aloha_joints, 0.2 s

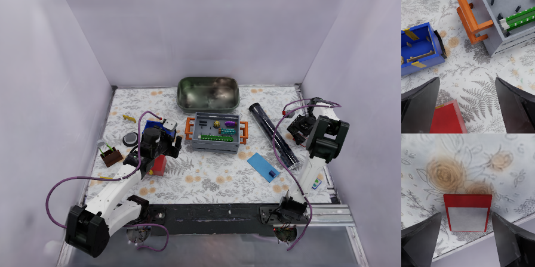R joints -22 125 95 -58 -9 -68, 379 -467 15, 10 12 -99, 72 -69 -1, 71. L joints -23 55 36 -12 5 3, 281 174 151, 76 -40 -52, -47 -88 0, 77. Camera -196 38 975, 54 1 -84, 0 -100 -1
[-0.402, 0.956, 0.624, -0.213, 0.084, 0.048, 0.82, -0.387, 2.189, 1.667, -1.008, -0.155, -1.184, 0.76]

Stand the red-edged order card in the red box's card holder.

[-0.402, 0.956, 0.624, -0.213, 0.084, 0.048, 0.82, -0.388, 2.190, 1.668, -1.007, -0.154, -1.185, 0.69]
